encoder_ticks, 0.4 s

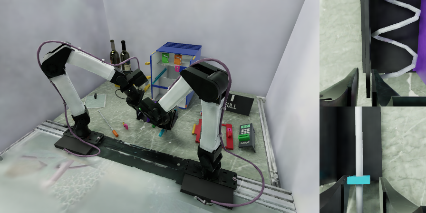R joints 70 97 42 -14 52 64, 209 -66 31, 82 -7 -57, -8 -100 1, 26. L joints -46 82 45 -26 -23 -35, 243 125 68, 57 -4 -82, -7 -100 0, 11. Camera -447 -266 627, 77 29 -58, 35 -94 0
2845,3148,2522,1888,2641,2771,26,1528,2978,2561,1754,1787,1648,11

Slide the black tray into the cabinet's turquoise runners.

2829,3140,2521,1924,2622,2728,26,1528,2978,2561,1754,1787,1648,11
